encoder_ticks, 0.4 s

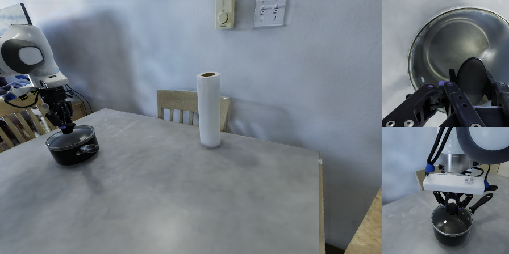R joints 23 29 2 -108 -1 137 76, 578 267 124, 0 0 -100, 79 61 0, 36. Camera 271 -469 428, 75 46 -47, 49 -87 -7
2314,2373,2065,822,2037,3605,2917,36

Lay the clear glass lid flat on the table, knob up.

2314,2231,2066,818,2043,3463,2915,0
